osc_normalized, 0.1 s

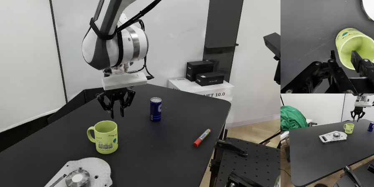R 528 -198 147, 0 -1 -100, 67 74 0, 32. Camera 155 371 540, 40 -82 -42, -90 -44 0

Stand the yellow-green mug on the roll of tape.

[-0.001, -0.006, -0.016, 0.000, 0.000, 0.000, 0.27]
